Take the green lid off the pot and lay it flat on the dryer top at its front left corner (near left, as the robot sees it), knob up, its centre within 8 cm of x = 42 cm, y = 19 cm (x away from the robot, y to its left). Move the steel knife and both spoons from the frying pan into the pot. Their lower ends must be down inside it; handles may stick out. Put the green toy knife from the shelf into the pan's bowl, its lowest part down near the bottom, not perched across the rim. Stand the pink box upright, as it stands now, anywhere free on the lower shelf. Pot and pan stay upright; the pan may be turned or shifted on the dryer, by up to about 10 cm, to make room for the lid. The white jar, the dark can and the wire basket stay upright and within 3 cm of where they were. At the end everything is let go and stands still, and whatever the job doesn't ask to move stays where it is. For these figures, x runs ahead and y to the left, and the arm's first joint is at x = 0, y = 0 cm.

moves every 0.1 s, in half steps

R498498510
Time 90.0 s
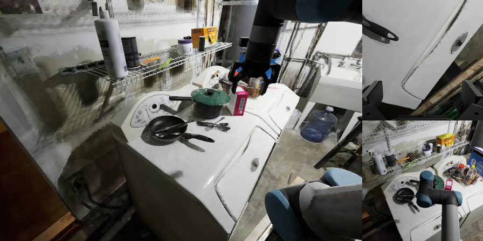C535 R556558377498600501600502492085

R494496538
R486492580
R477492633
R470496685
R464510735
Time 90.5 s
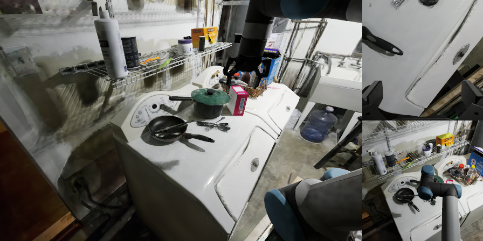C535 R553557391498600501600502492085

R460530774499500497500
R469532722
R468556740
R470580752
R477572701
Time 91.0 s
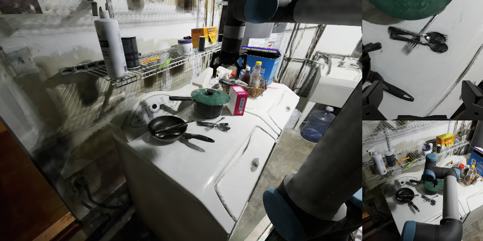C535 R548562428499600501600501492085

R479596719
R482616722
R487598675
R488612677498500499500
R490616665
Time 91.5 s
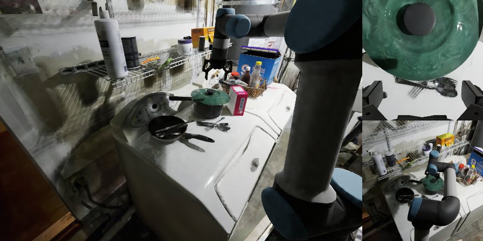C535 R545577458499600501600501492085

R492616651
R495598620
R499572581
R501546548
R502526524
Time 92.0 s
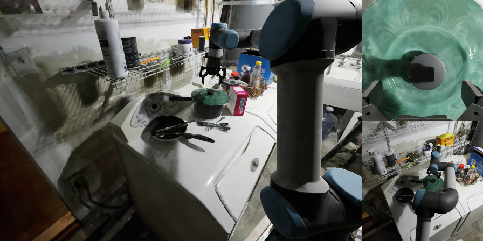C535 R544589474499600501600501492085

R502514511
R502508505
R501506503
hold
hold
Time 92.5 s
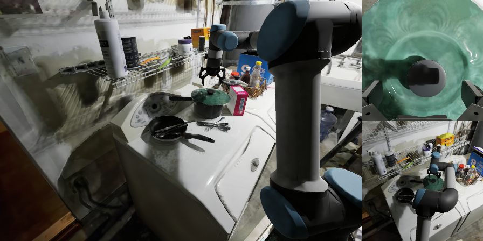C535 R544591475500600500600500492085

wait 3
R503516499
R508550497502500505500
R511568494502500505500
R509562493502500505500
R507544494
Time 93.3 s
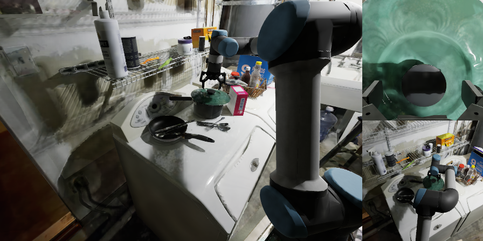C535 R545598475498600501600502492085

R504524495
R501510496
R501504498
hold
hold
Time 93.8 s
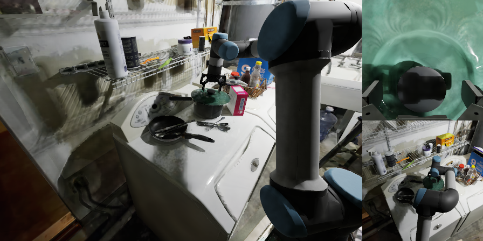C535 R546600475497600501600503492085

hold
hold
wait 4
R500500500500500500460
R500500500500500500460
R500500500500500500460
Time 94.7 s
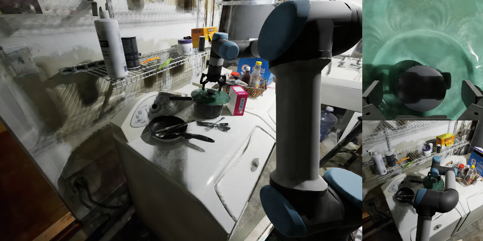C535 R546600475497600501600503492079

hold
R500500500500500500460
R500500500500500500460
R500500500500500500460
R500500500500500500460
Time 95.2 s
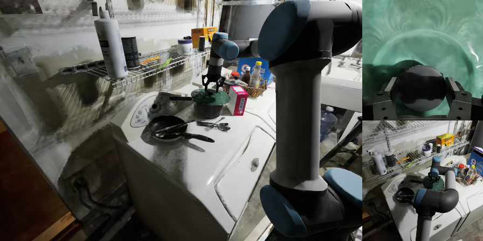C535 R546600475497600501600503492049

R500500500500500500460
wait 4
R500488500
R500476500
R500464500
R500454500
R499456502
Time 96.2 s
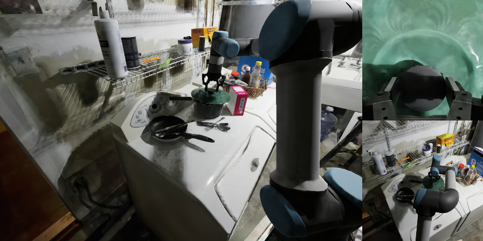C535 R546597474497600501600503492049

R499452502
R499450504
R499446504
R499442504
R499450504
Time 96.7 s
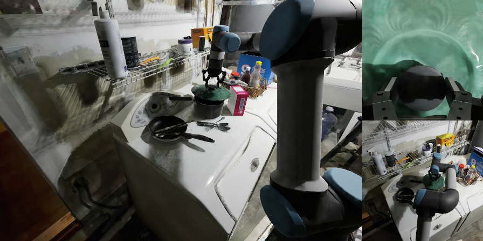C535 R546591474497600500600503492049

R499462504
R499472504
R499480504
R499486502
R499488502
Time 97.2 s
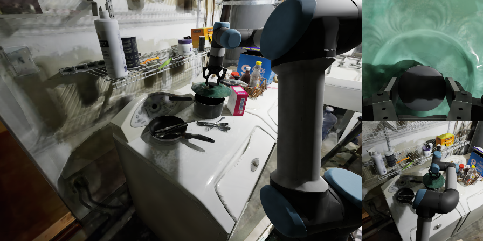C535 R546588474497600501600503492049

R499492502
R499496502
hold
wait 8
R485500484500494500490
R447494437500476500490
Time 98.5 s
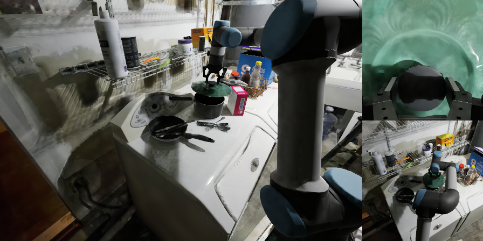C535 R545587474497600502600503493049

R395484366500450500490
R343474278501420498490
R364476301501430498490
R347476234501408498490
R390484293501430498490
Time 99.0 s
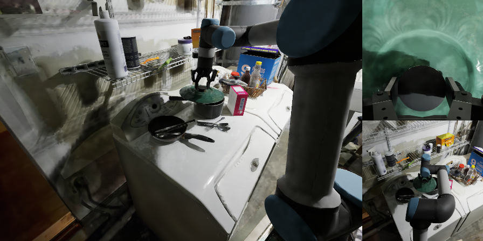C535 R526584448497600501597502526049

R382490226501408498490
R415494286501428498490
R415502217501408496490
R441504278501428498490
R450514220501408496490
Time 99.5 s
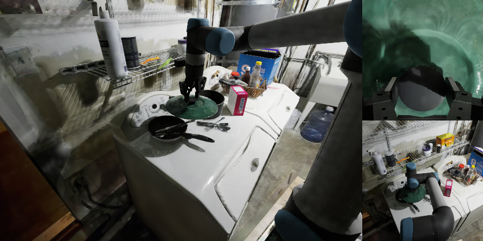C535 R511583411498600500577501564049

R469512285501430498490
R482522243499416497490
R500532230499410497490
R505528284499426497490
R516532294501430498490
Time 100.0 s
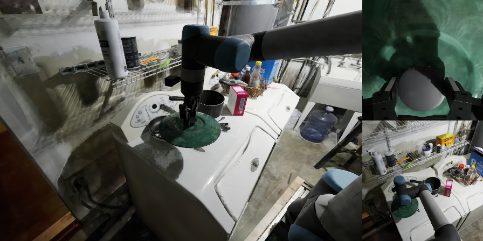C535 R508586374499600500544501590049

R519528343501446498490
R516520391501462498490
R513514432501476498490
R507508464501486498490
R505504482500494500490
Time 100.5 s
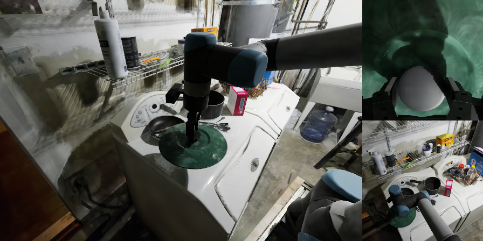C535 R510589358500600500526500597049

R503502493
R502502494
hold
hold
hold
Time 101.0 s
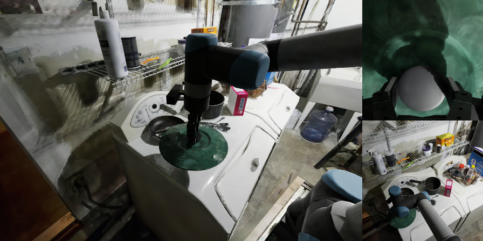C535 R511589357500600500525500597049

hold
R494516504
R482558513
R471614521
R463670524
R464706521
R472710513
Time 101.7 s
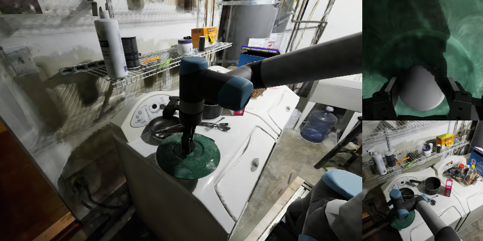C535 R506607360500600500525500597049

R481676504
R492624499
R497576497
R499542497
R500522500
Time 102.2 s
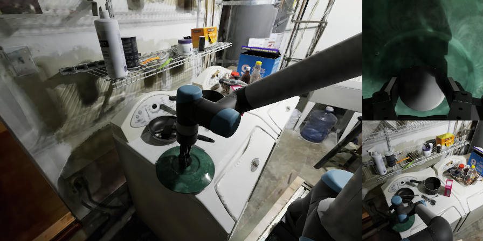C535 R505624360499600500525500597049

R500512500
R500506500
hold
hold
hold
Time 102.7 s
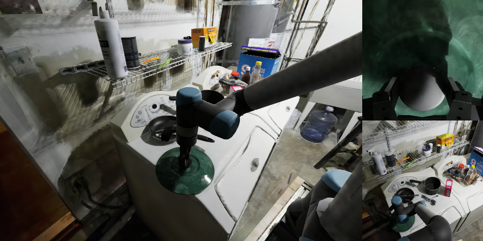C535 R505626360500600500525500597049

R500498500500500500519
R500496500500498500519
R500496500500498500519
R500496500500498500519
R499496502500500500516
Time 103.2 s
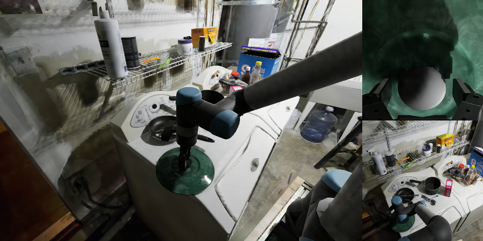C535 R505626360500600500525500597067

hold
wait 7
R500490500
R500478500
R500466500
R500458500
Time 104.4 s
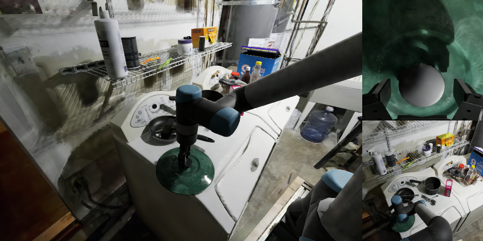C535 R505623360500600500525500597068

R500456500
R500454500500500500467
R500454500500500500467
R500452500500500500467
R500450500
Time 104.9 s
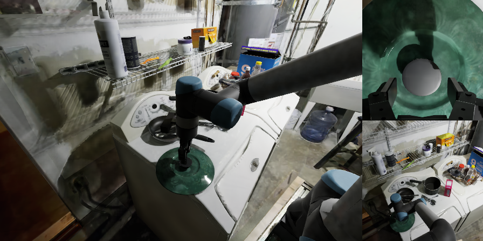C535 R505617360500600500525500597049

R500456500500500500479
R500468500500500500493
R500478500
R500488500
R500494500
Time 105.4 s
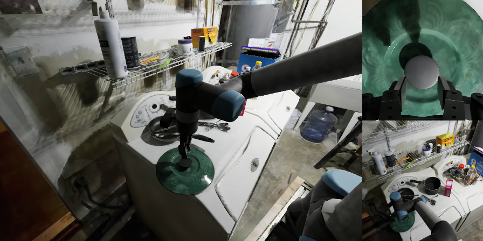C535 R505612360500600500525500597035

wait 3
R500498506500498500500
R497498525500494500500
R495496554500486500500
R492496589500478500500
R491496625500470500500
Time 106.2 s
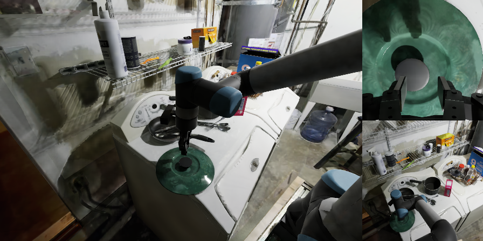C535 R504611366500600500521500598035

R494496656500464500500
R501498682500458500500
R510500703500454500500
R521504714501452498500
R533508718501452498500
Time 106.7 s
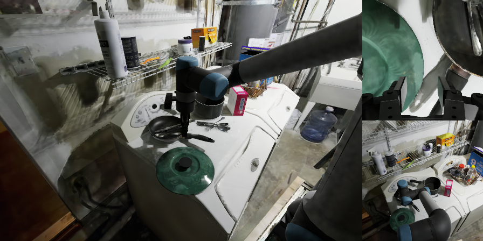C535 R504610393500600500499500600035

R543512713499454497500
R550514699498456499500
R552516678498460499500
R549514647498468499500
R540514609500476500500
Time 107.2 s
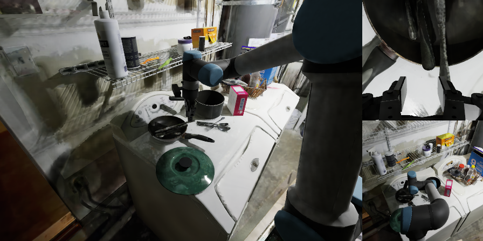C535 R511611422500600500478500598035

R527512570500484500500
R517510541500490500500
R507508520
R503506510
R500506504
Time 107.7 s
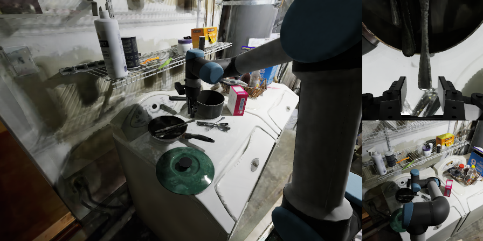C535 R513611428500600500473500596035

R501506503
R500506500
R500504500
hold
hold
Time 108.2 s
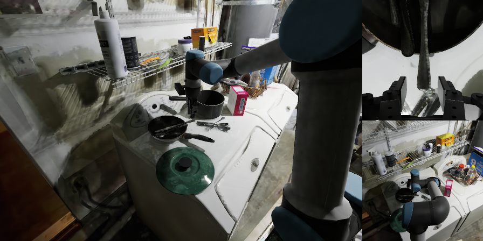C535 R513612428500600500472500596035

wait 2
R497522501
R492562503
R490584503
R493574502
R494554500
R497532497
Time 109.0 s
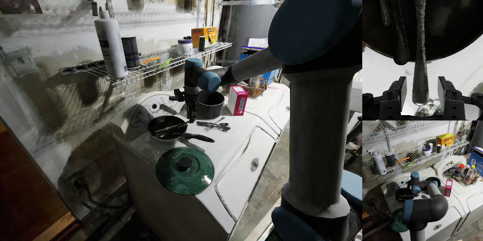C535 R513621429500600500472500596035

R497518497
R500510496
R500506496
R500504496
hold
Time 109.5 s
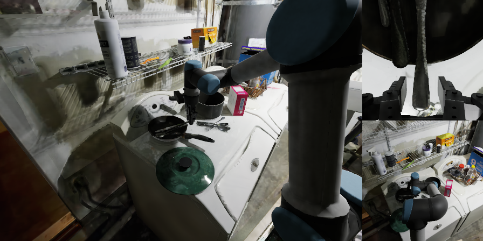C535 R512623429500600500472500596035

hold
hold
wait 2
R499498502500500500465
R499498502500500500465
R499498502500500500465
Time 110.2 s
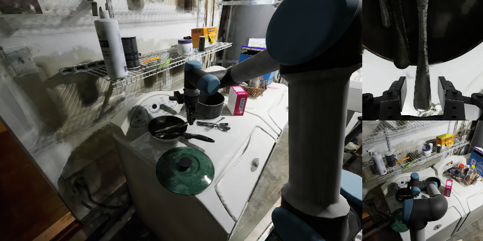C535 R512623429500600500472500596029

hold
R499498502500500500477
R499498502500500500482
R500498500500500500482
R500500500500500500482
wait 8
R499482502
R498436506
R497378507
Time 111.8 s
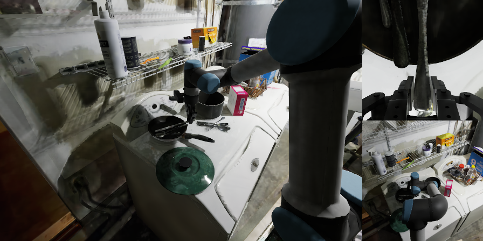C535 R512621429500600500472500596018

R498322506
R500296500
R502314494
R505362493
R504410495
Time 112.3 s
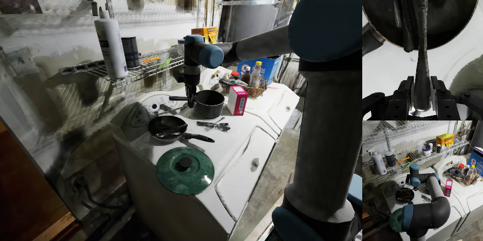C535 R512596429500600500472500596018

R501448496
R501472498
R500482500
R500488500
R500490500
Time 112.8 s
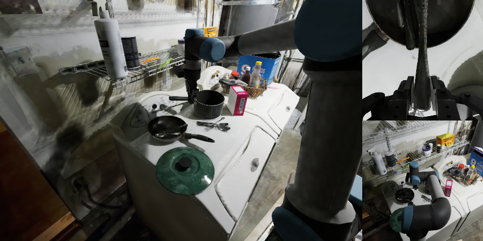C535 R512592429500600500472500596018

R500494500
hold
hold
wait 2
R532496523500508496490
R613478573502526484490
